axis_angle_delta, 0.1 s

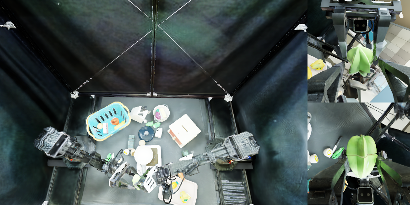R -166 56 241, -22 66 -72, -64 47 62, 44. L -175 70 227, -35 -91 24, -61 41 68, 58. Camera -173 6 1137, 44 -2 -90, 1 -100 3

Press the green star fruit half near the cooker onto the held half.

right position: 0.6 0.3 0.8; rotation: 0.40 0.10 -0.91 1.0; gripper: 3.7
left position: -0.1 0.6 -0.5; rotation: 0.76 -0.45 -0.47 0.7; gripper: 5.8
